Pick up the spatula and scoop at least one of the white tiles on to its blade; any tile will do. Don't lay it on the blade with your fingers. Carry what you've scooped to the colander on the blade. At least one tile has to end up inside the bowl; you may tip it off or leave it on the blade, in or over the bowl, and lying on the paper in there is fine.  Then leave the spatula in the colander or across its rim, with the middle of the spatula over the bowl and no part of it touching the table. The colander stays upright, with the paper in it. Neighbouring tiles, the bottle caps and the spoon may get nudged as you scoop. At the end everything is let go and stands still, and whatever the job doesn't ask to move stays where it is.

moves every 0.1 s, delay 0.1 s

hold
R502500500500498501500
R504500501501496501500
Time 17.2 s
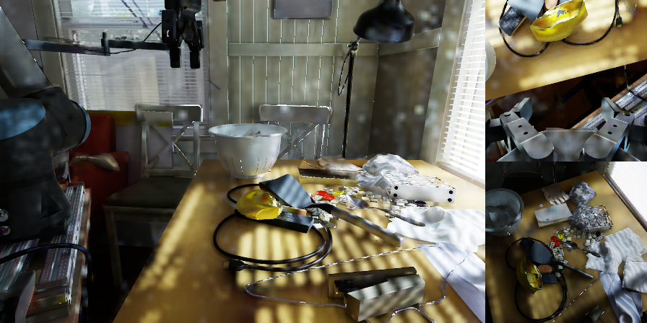C515 R469495421500600501473501404085

R507500501501493502500
R511500501502490503500
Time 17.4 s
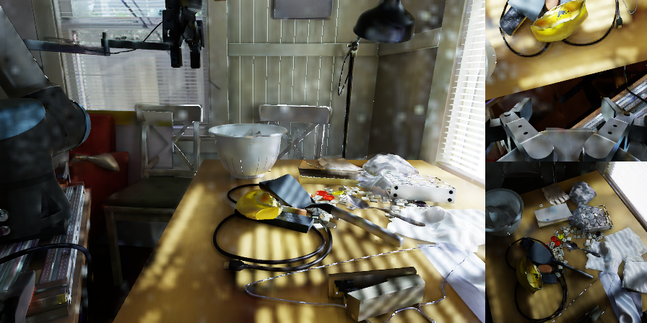C515 R470495421500600501474501404085

R514500501502487504500
R518501502503484505500
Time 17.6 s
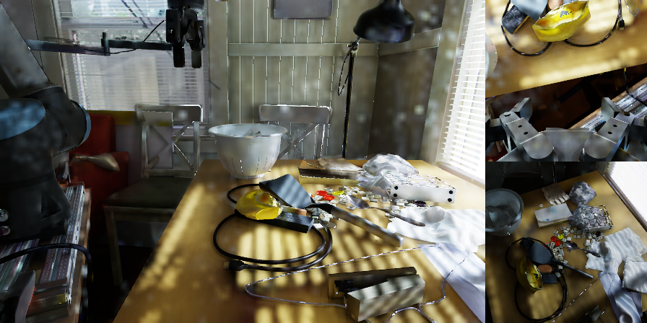C515 R471495422499600501477501403085

R521501502504482506500
R525502502505479507500
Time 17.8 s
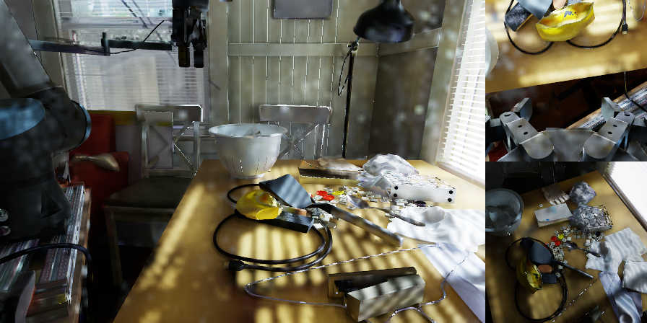C515 R473495422497600502484502401085

R528503502506477507500
R531504502507474507500
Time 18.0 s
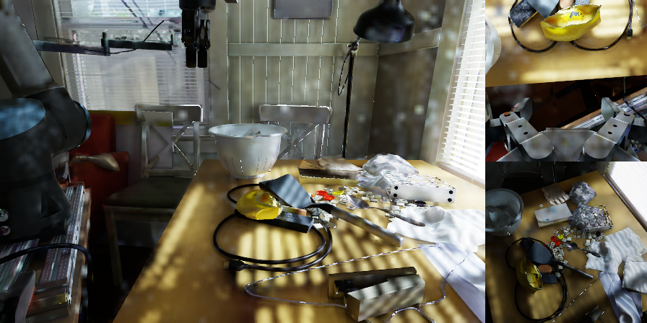C515 R476495422495600504492503400085

R534506501508472507500
R537507501510470507500
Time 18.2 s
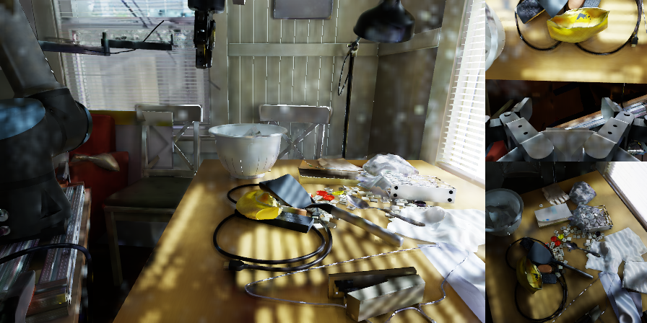C515 R480495422491599506502506400085

R540509500511469507500
R542511500512467507500
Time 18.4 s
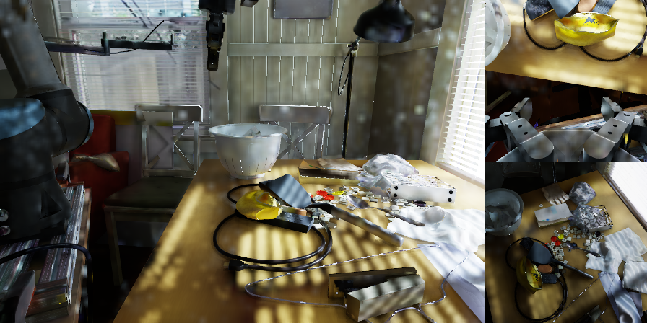C515 R484496422488599508514510402085

R544513499514466507500
R546516499515465507500
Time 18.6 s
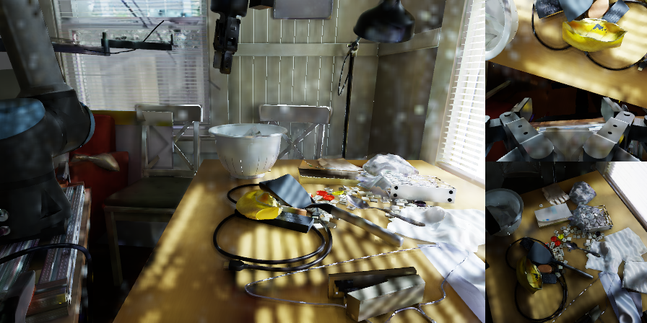C515 R489497422484598511527515405085

R548518498517464506500
R550521497518464506500
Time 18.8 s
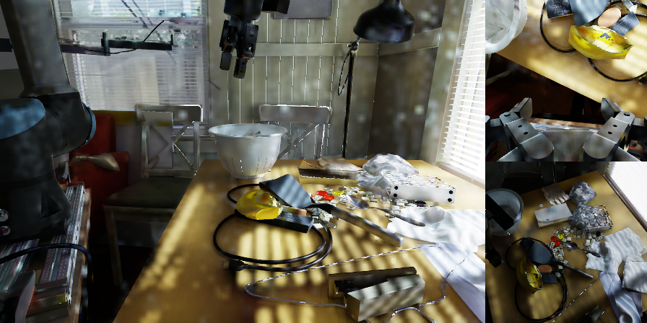C515 R495498422479597514540521411085

R551524496520464505500
R552527495521464504500
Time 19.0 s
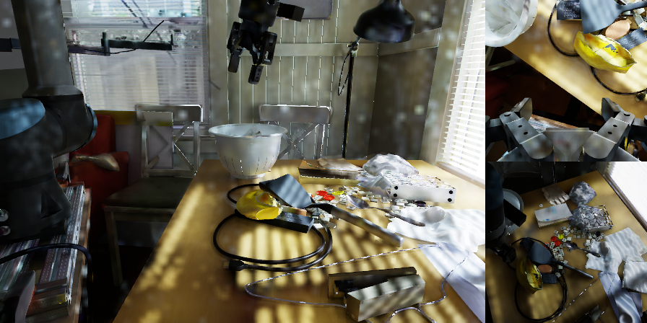C515 R501501422475595517553529420085

R552530494523464503500
R552533493524464502500
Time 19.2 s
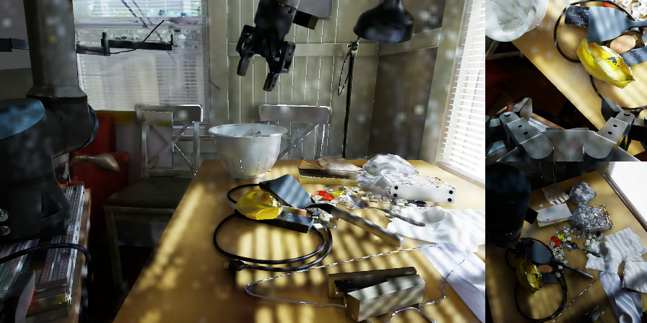C515 R507503421470593521563536431085

R551536492525465501500
R551539491526465500500
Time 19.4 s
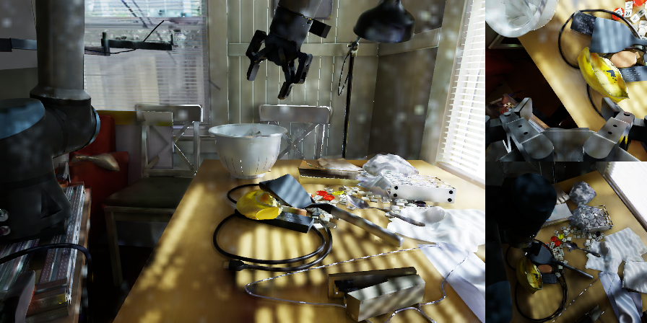C515 R515508421465590526574544450085

R550541491527466499500
R549543490528467498500
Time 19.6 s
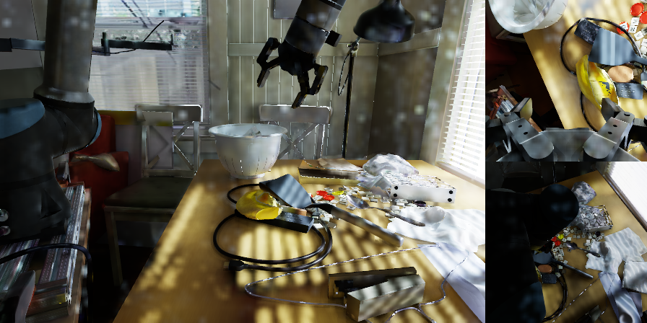C515 R520511420462588529579547462085

R547546489529469497500
R545548489529470496500
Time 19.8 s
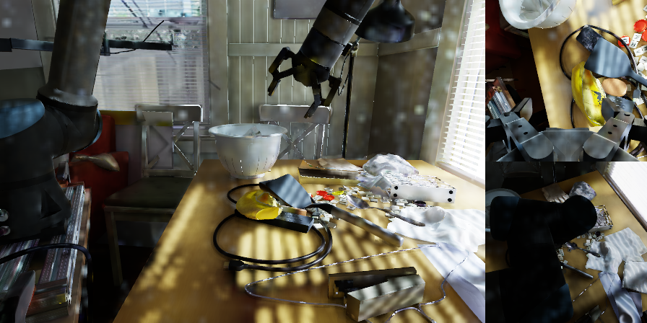C515 R526516419458584533584550479085

R543549488529472495500
R540550488529473494500
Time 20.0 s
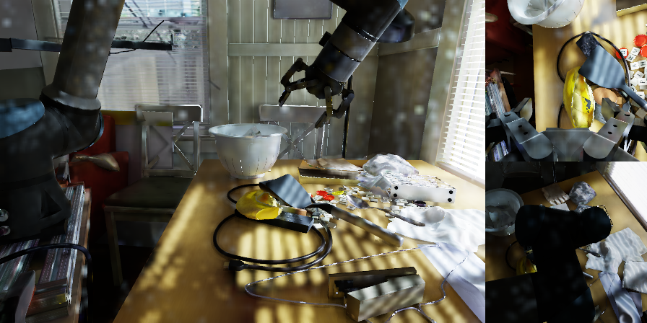C515 R533523417454580539587550500085

R538551488529475493500
R535551488529477492500
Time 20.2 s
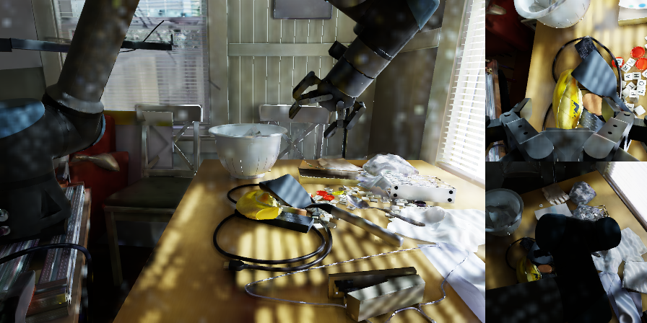C515 R536527416452577542587547512085

R532551488528478492500
R530551488527480492500
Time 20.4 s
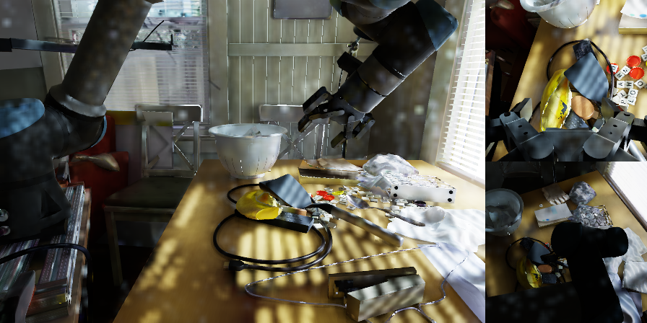C515 R542535414450573547587541529085

R527550488526481492500
R524548489525483492500
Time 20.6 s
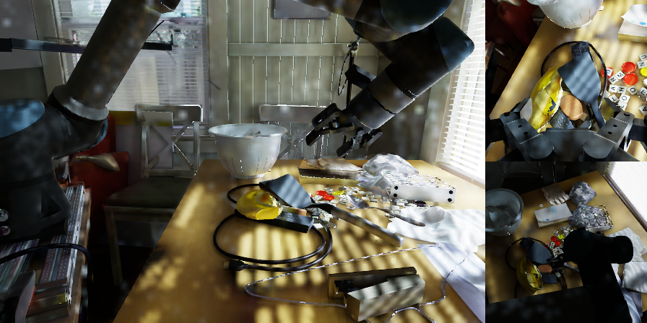C515 R546541413448569550585534541085

R522546489523485492500
R519544490522487492500
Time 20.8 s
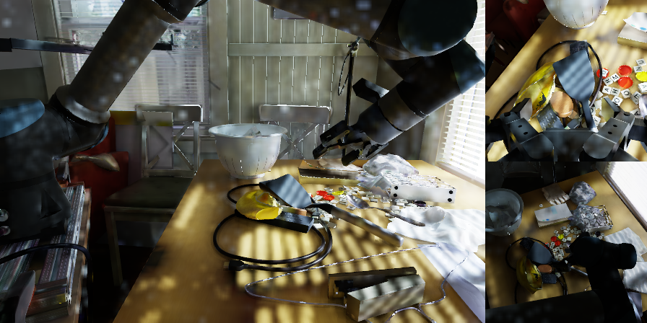C515 R548545412447567553583528548085

R516541491520488492500
R514538492518490492500
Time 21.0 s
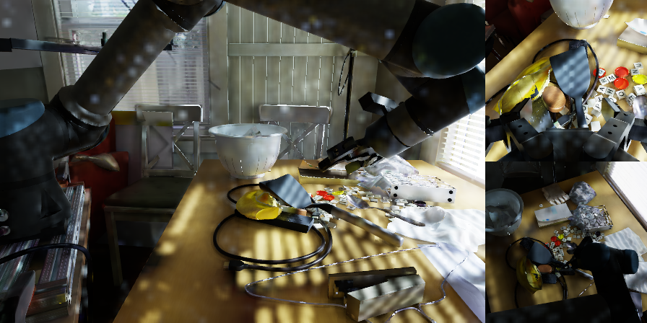C515 R551550411447564556581520555085

R512534493516491493500
R509530494514492494500
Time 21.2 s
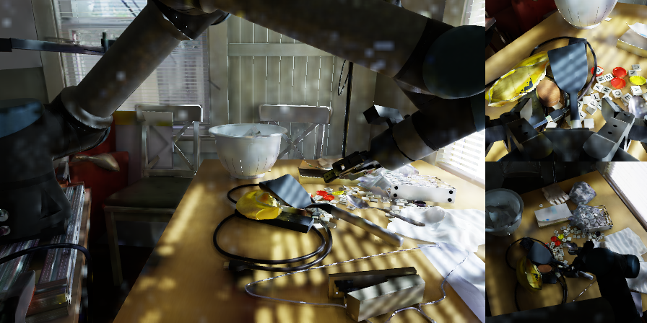C515 R552554410446561558579513560085

R507526495512494495500
R505521496510495496500
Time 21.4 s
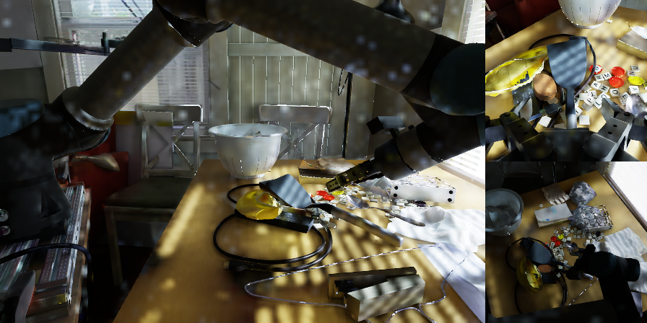C515 R554558409446559560577505564085

R503516497507497498500
R502511498505498499500
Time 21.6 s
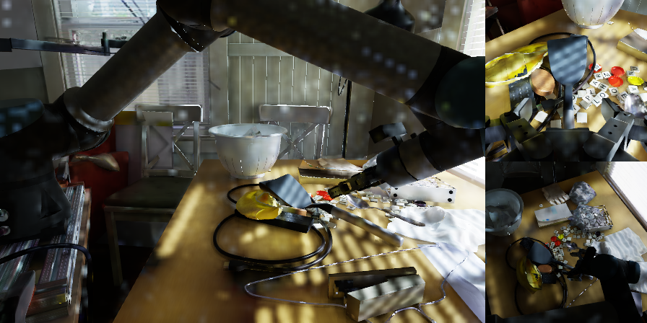C515 R555560408446558561576502565085

R501507499
R500504499
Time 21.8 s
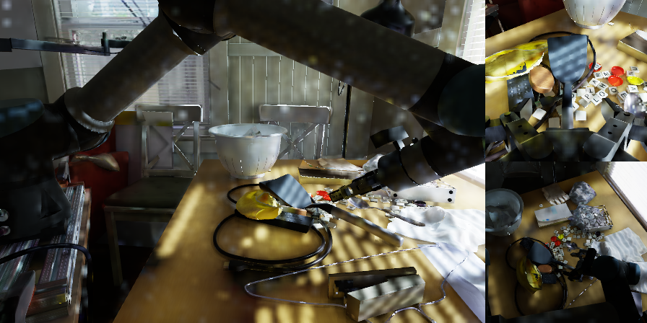C515 R555561408446557562575500566085

R499503500
R499502500
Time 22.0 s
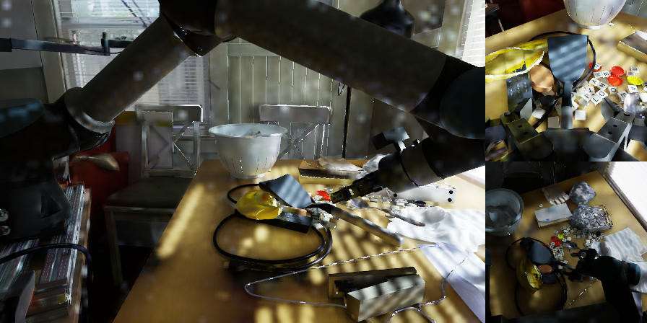C515 R555562408446557562575500566085

R499502500
hold
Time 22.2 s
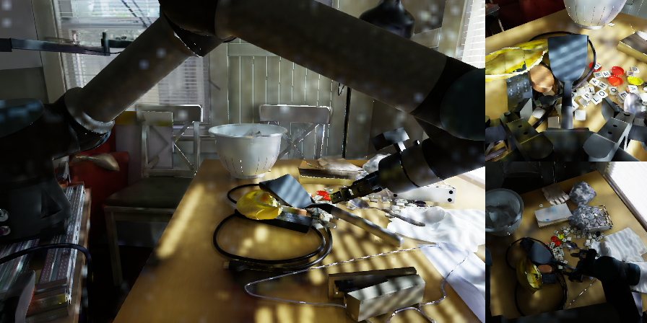C515 R555562408445556562575500566085

hold
hold
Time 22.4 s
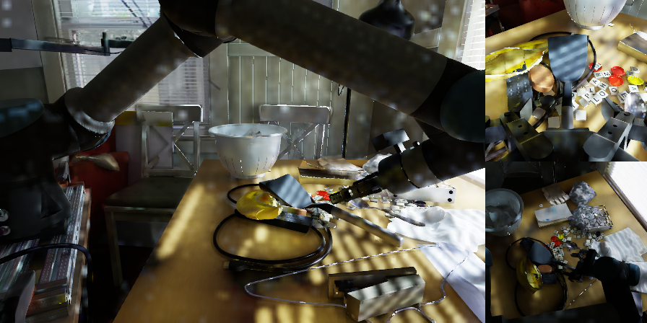C515 R555562408445556562575500566085

hold
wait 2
R500504501501501498460
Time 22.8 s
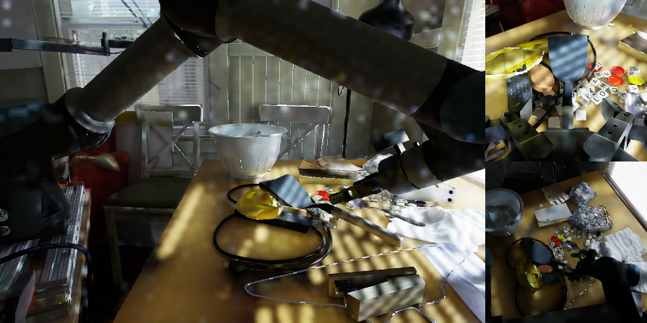C515 R555562408445556562575500566085

R499509502502501497460
R499512502503502496460
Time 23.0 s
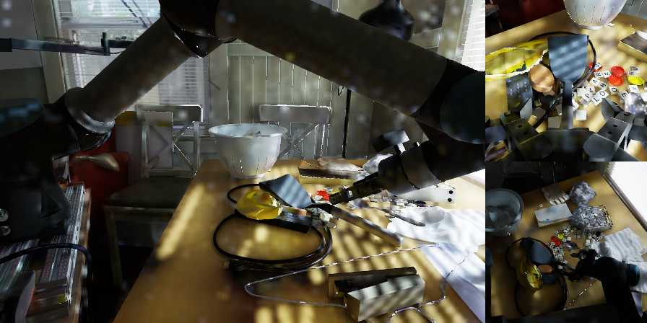C515 R555563408445556562575499566085

R499512502504502495490
R499511502503501495467
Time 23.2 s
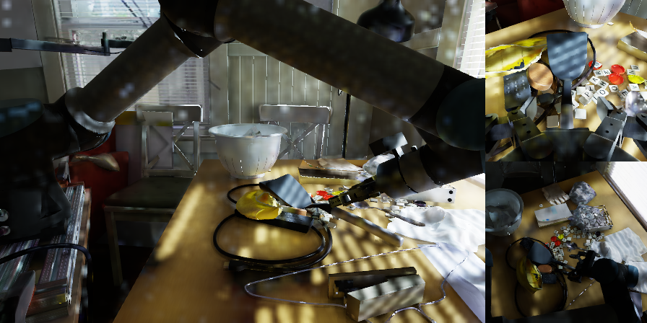C515 R555565408447556563575498566067

R499510502503501496481
R499509502502501496495
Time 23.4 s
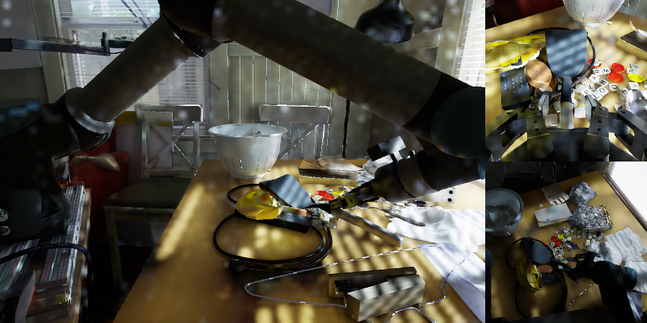C515 R555567409448556565576495565045

R500508501502501497500
R500507501501501497500
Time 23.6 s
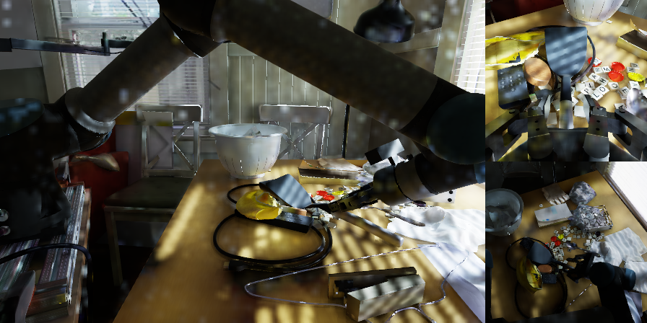C515 R554568409449556566576494565042

R500506501
R500506501
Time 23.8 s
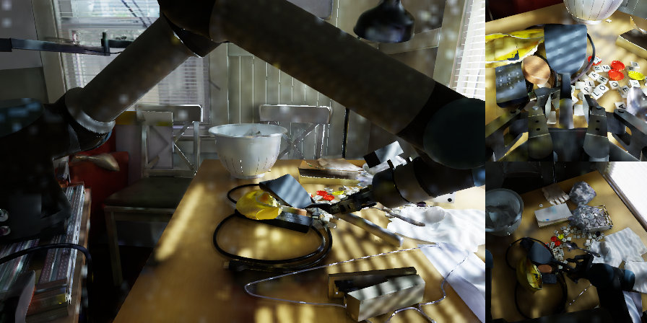C515 R554570409450556566576492564041

R500505501501500498500
R500504500
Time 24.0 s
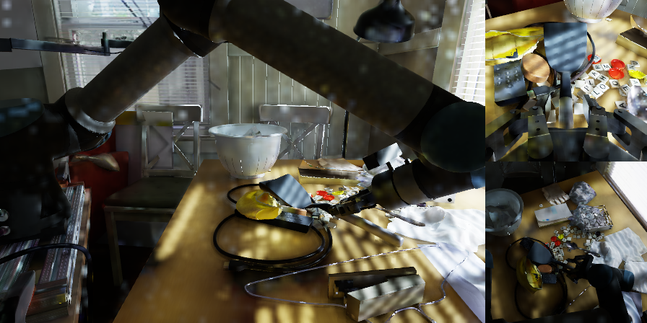C515 R555570409450556566576492564041

R499504500
R499505500
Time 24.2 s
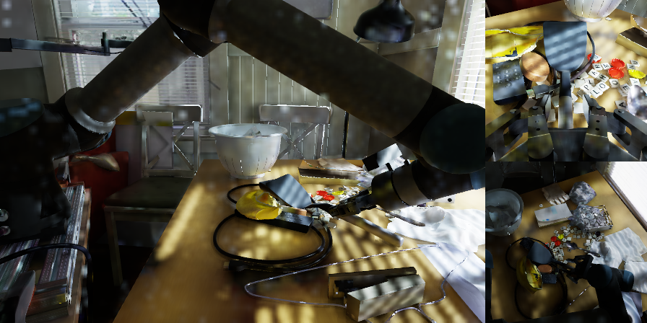C515 R555571409451556566576491564041

R499505501
R499505501
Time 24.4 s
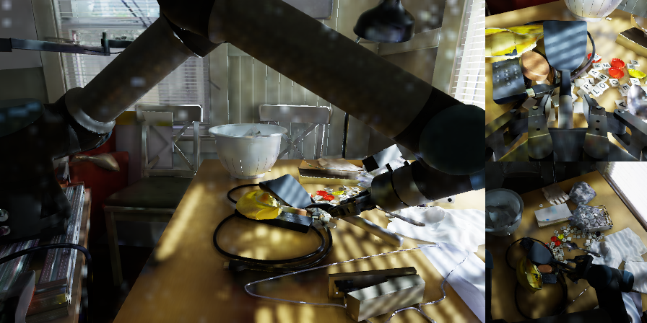C515 R555571409451556567576490564041

R499505501
R499505501
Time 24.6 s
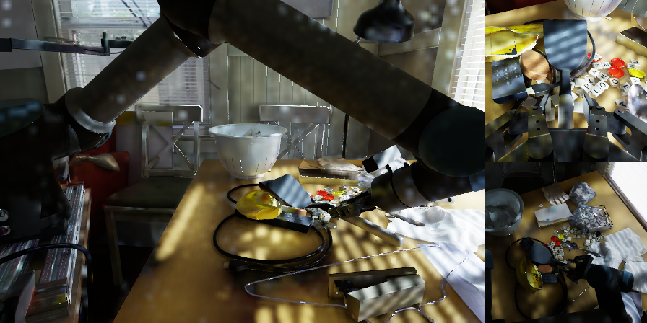C515 R555571409451556567576490564041

R499505501
R499505500
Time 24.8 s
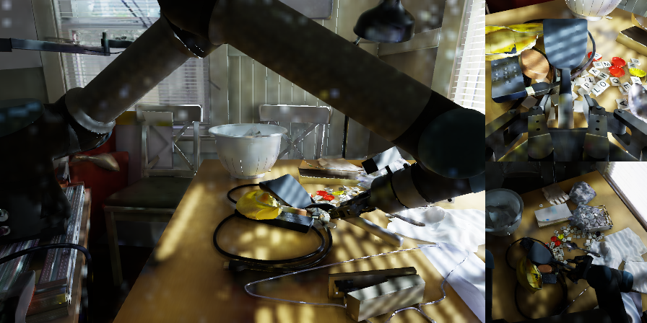C515 R555572409451556567576490564041

R499505500
R499505500
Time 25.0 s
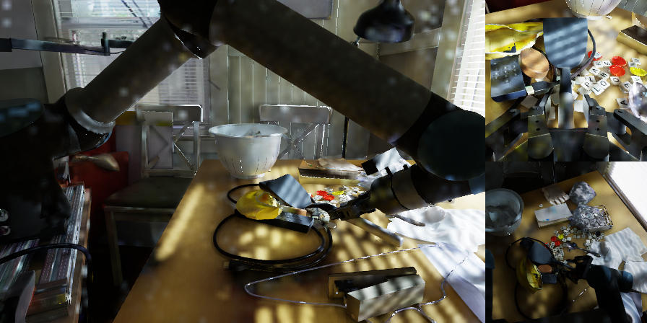C515 R555573409451556567576490564041

R499505500
R499505500
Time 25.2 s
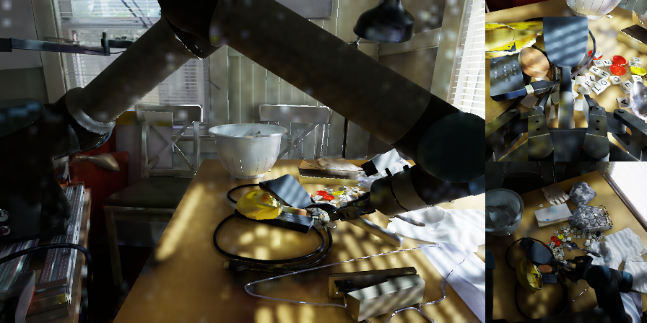C515 R555573409451556567576490564041

R499504500
R499503500
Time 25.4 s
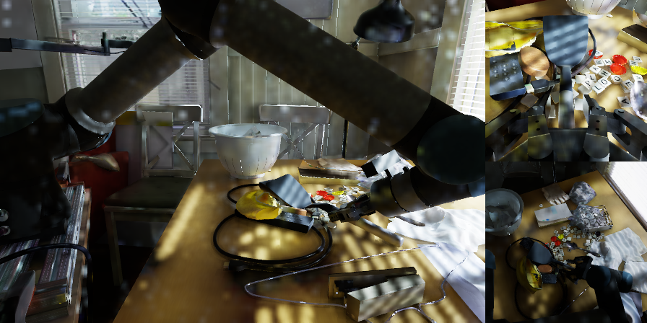C515 R555574409451556567576490564041

R499502500
hold
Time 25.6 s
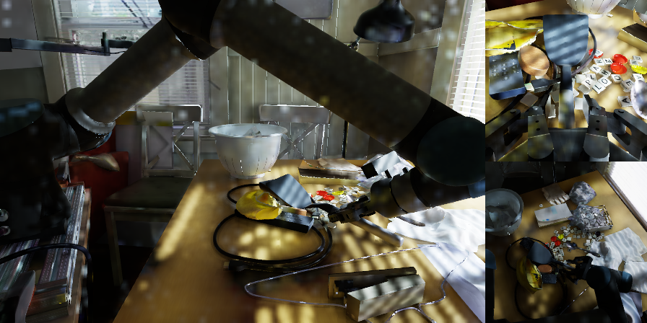C515 R555574409451556567576490564041

hold
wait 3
R500499500501500499460
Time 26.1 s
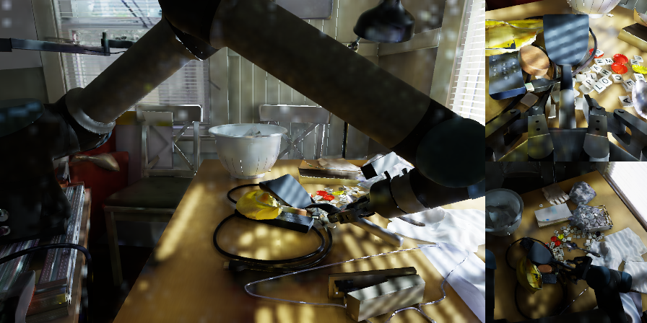C515 R554574409451556567576490564041

R500499500501500499460
R500499500500500499460
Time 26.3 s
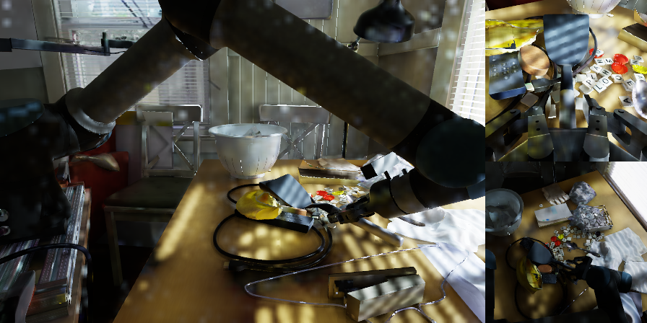C515 R554574409451556567576490564041

hold
R501498500500501500470
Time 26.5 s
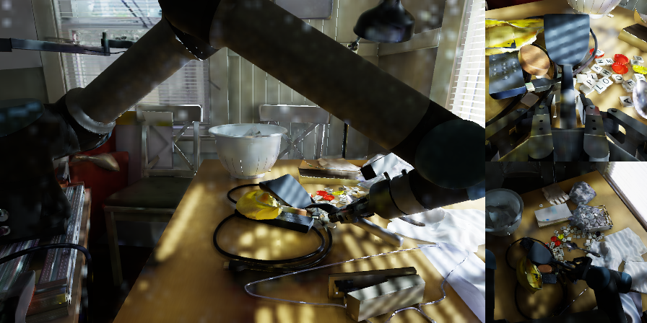C515 R554575409451556567576490564024

R501497500500501500483
R501496500500500500482
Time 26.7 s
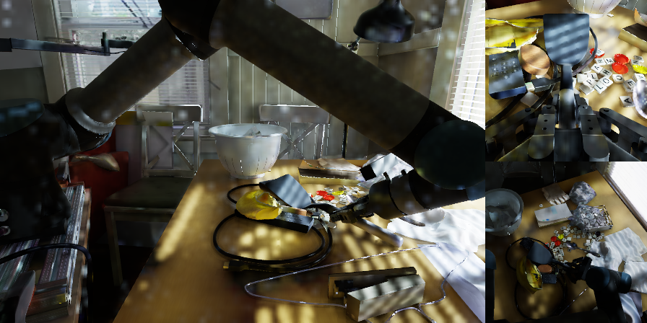C515 R554575409451556567576490564017

R501494500500500500482
R500491500
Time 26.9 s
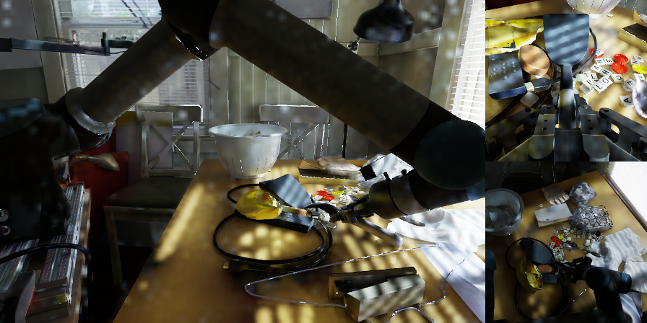C515 R554575409452556567576490564017

R501487500
R501483499
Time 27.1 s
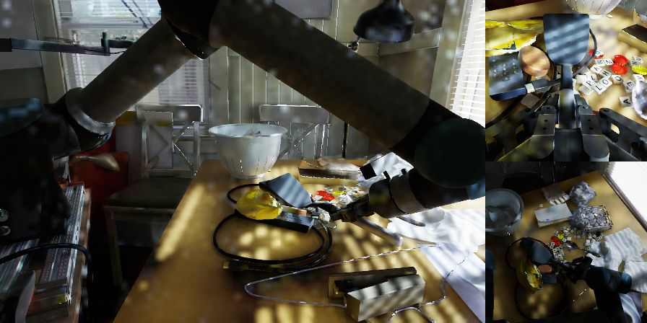C515 R554574409451556567576490564017

R502480498499500499490
R504479495498501499490
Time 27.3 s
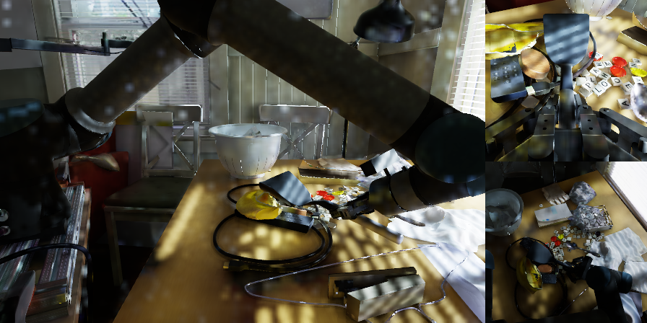C515 R554572409451556567576490564017

R505479492496502498490
R506479490495502498490
